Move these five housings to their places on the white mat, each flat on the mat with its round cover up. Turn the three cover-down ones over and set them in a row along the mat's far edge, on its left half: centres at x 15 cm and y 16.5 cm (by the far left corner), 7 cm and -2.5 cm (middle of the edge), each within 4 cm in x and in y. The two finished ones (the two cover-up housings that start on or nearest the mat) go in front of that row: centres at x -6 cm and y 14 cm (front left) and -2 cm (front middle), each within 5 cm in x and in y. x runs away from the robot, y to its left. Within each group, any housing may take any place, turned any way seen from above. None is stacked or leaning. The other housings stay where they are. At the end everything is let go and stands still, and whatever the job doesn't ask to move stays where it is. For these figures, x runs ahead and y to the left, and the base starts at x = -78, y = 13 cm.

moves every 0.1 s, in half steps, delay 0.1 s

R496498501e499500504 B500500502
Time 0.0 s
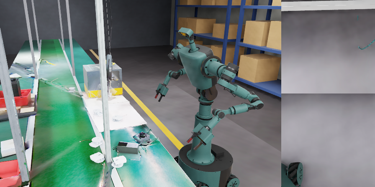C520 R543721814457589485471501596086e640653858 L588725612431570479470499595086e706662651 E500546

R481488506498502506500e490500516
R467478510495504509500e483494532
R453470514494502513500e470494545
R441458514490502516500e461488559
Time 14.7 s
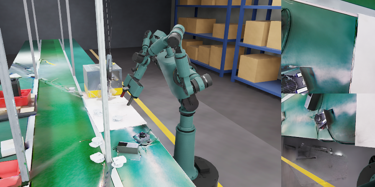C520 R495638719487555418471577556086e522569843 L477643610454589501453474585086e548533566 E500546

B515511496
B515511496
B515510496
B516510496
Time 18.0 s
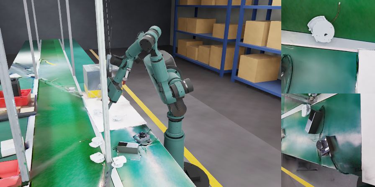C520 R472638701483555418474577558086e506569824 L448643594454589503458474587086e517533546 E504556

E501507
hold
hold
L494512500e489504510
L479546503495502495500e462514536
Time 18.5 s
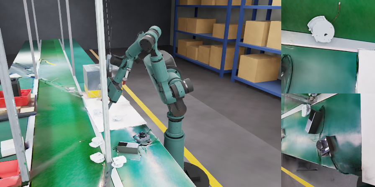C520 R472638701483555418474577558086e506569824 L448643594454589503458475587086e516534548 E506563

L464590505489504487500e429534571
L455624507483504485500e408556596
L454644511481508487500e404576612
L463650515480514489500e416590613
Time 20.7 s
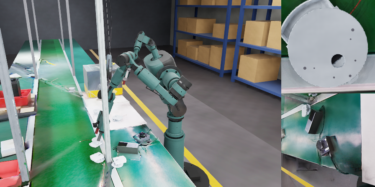C520 R472638701483555418474577558086e507569824 L432702601464593489470499595086e485570589 E506563

L492526498
L496516499
L498510500
L496512499
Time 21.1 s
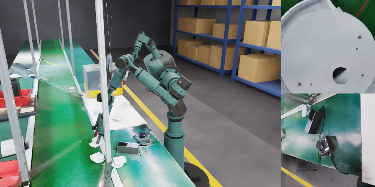C520 R472638701483555418474577558086e507569824 L431707600464593489470499595086e483574589 E506563

L498508500498500500460
L500502500499500498460
L500502500500500500460
L502502500500500500460
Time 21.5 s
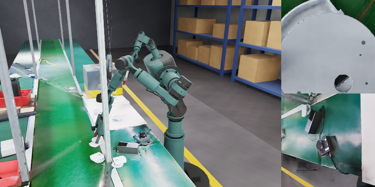C520 R472638701483555418474577558086e507569824 L430708600464593489470500595065e483575590 E506563

L501500502500502500460
L500500500500500500460
L500488500
L500476502
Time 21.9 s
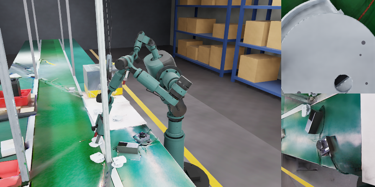C520 R472638701483555418474577558086e507569824 L430707600464593489470500595065e483574589 E506563

L500472500
L498472500
L498482500
L500482500
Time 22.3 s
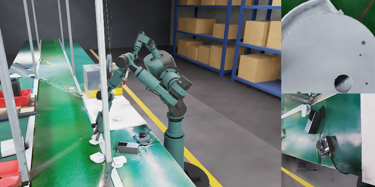C520 R472638701483555418474577558086e507569824 L430702601464593489470500596065e484571588 E506563

L500476500
L498472500
L500472500
L500482500
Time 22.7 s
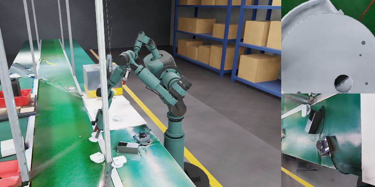C520 R472638701483555418474577558086e507569824 L430697601464593489471500596065e485567586 E506563

L498494500
hold
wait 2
L507504514500508498490e500502500
L523512549497528495490e497508505
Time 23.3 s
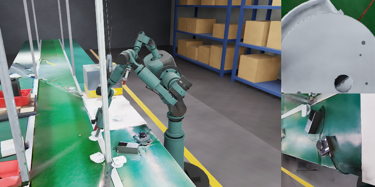C520 R472638701483555418474577558086e507569824 L430696601464593489472500596065e486566586 E506563

L547522590496552491490e497516512
L572526625497572489490e496522516
L592524651499584489490e495528519
L609518666500594492490e495532521
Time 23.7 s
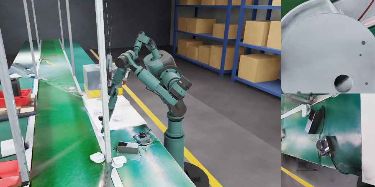C520 R472638701483555418474577558086e506569824 L442700623468595502516503599065e485569587 E506563

L621506667503596495490e495534521
L625494657506592500490e497532520
L619484641510584502490e498530518
L606476620512572503490e499526514
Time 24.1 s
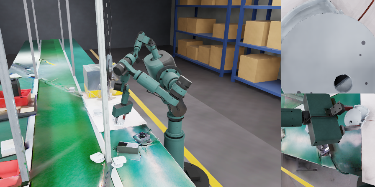C520 R472638701483555418474577558086e506569824 L468700658479595524577501564065e484576592 E506563

L579476586511550505490e498520510
L547484549507528504490e499512506
L518494517502512500490e500504502
L503500503
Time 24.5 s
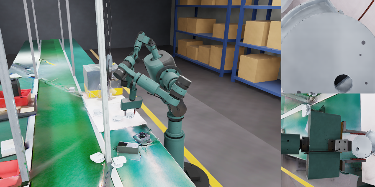C520 R472638701483555418474577558086e506569824 L482695674487592536594500535065e484580594 E506563

hold
hold
hold
L500512500
L500524500
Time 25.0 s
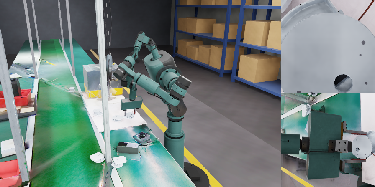C520 R472638701483555418474577558086e506569824 L482696673487593535594500534065e484580594 E506563

L500528500
L500526500
L500526500
L500518500e492522498
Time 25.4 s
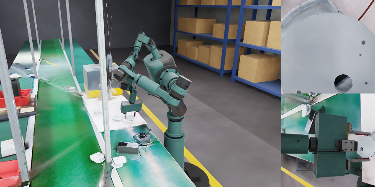C520 R472638701483555418474577558086e506569824 L482702673487593535594500534065e484583596 E506563

L502510500e491518494
L502510500
L500510500
L500508500
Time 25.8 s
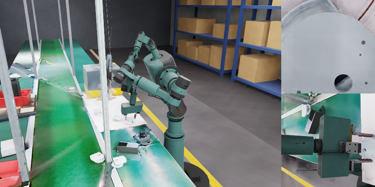C520 R472638701483555418474577558086e506569824 L483705673487593535594500534065e483586596 E506563

L500504500500498500522
L500502500500498500522
L500500500500500500515e495506495
Le496506493
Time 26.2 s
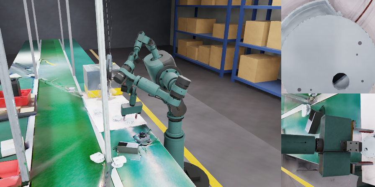C520 R472638701483555418474577558086e506569824 L482705673487593535594500535086e483587597 E506563

hold
hold
L500488500
L500476500
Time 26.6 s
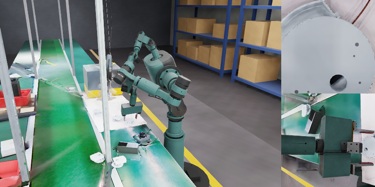C520 R472638701483555418474577558086e506569824 L483705674487593535594500534086e483587596 E506563

L498472500
L498474500
L500472500
L500472500
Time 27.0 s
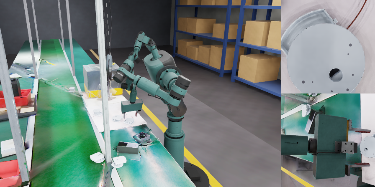C520 R472638701483555418474577558086e506569824 L483700674487593535594500534086e483584594 E506563

L498472500e491500479
L498474500e489502479
L500488500
hold
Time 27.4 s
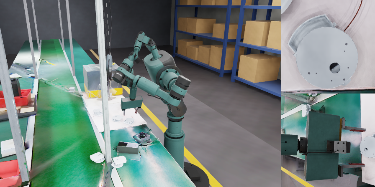C520 R472638701483555418474577558086e506569824 L483694674487593535594500535086e482583591 E506563

hold
hold
Le498502500
L498504501500496502500e496512499
L495508503500492502500e494524500
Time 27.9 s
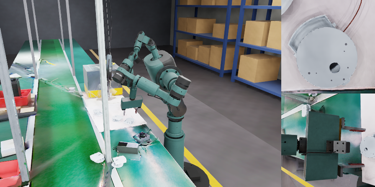C520 R472638701483555418474577558086e506569824 L482694674487593535594500535086e481584591 E506563

L492512506500488502500e492534500
L485512511501482504500e491544502
L478510515502478509500e491550502
L466504518506474510500e493554502
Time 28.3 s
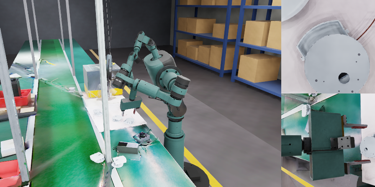C520 R472638701483555418474577558086e506569824 L479696675479592533588503547086e480591590 E506563

L460500521510470511500e494558500
L455494522513466514500e497560503
L453490523515466512500e499558504
L450486520517466513500e501552502
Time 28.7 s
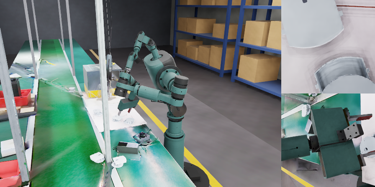C520 R472638701483555418474577558086e506569824 L469695679463587533573506568086e478603591 E506563

L453484515518466511500e503548503
L462484513515472508500e505540503
L471488507513478507500e505530503
L484494504507486504500e503518503
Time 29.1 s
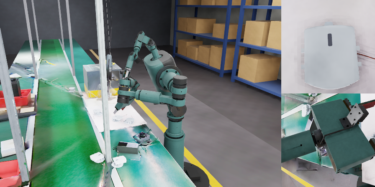C520 R472638701483555418474577558086e506569824 L459692682449579532555501584086e479612591 E506563

L494498500e502506500
hold
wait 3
L497512503
L497524505
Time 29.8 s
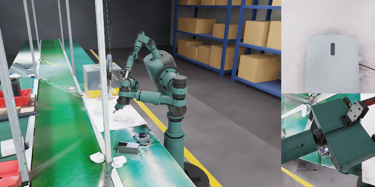C520 R472638701483555418474577558086e506569824 L458692682446578532551500586086e479614592 E506563

L499526506500502500500
L499526506
L497526505
L497526505502502500500
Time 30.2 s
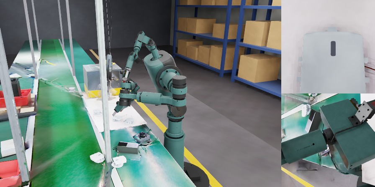C520 R472638701483555418474577558086e506569824 L457697683446578532551500586086e480617593 E506563

L499528506
L499520504
L493516504
L487520509
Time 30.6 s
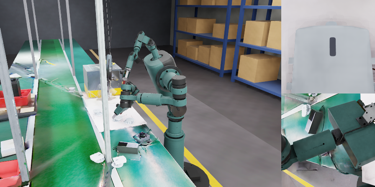C520 R472638701483555418474577558086e506569824 L456703684446578533552500585086e481620594 E506563

L487522509
L490518508
L492512506
L497506503500500500460
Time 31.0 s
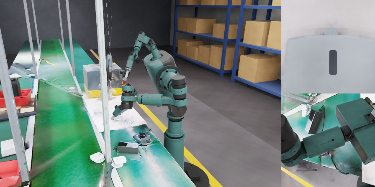C520 R472638701483555418474577558086e506569824 L453706685446578533552500586086e482623595 E506563

L500502500500500500460
L500500500500500500460
L500500500500500500460
L500500500500500500460
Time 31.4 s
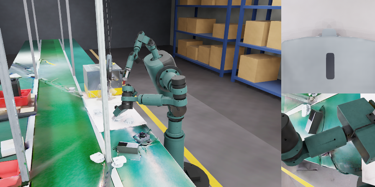C520 R472638701483555418474577558086e506569824 L453707686446578533552500586060e482623595 E506563

L500500500500502500460
L500488500
L500476500
L500472500
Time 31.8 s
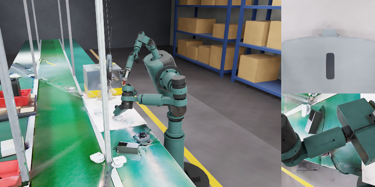C520 R472638701483555418474577558086e506569824 L454705686447578534553499585060e482623595 E506563

L500472500
L500482500
L500482500
L500476500
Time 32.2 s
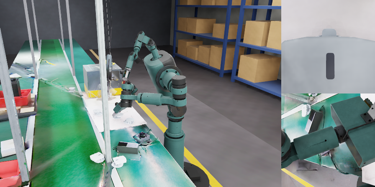C520 R472638701483555418474577558086e506569824 L454701687447578534553499585060e482620595 E506563

L498472500
L500472500
L500482500
L500494500
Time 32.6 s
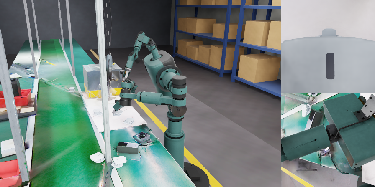C520 R472638701483555418474577558086e506569824 L454695687447578534553499585060e481617594 E506563

hold
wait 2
L506504500503496495490e499504498
L529512501514488477490e493518480
L557514502530476454490e487536453
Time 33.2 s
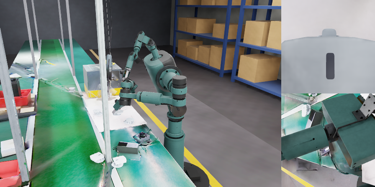C520 R472638701483555418474577558086e506569824 L455695686449579535551495586060e480618592 E506563

L580510502544464433490e485556428
L591496500554456417490e490574407
L591470500559446406490e503590391
L575442490559438395490e522600382
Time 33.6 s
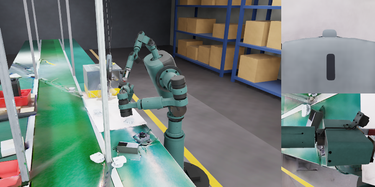C520 R472638701483555418474577558086e507569824 L470696687477583551517452586060e478628579 E506563

L553418478560434391490e540604374
L522402460558432391490e561602373
L495398439555436394490e579594373
L473406419551440402490e592580381
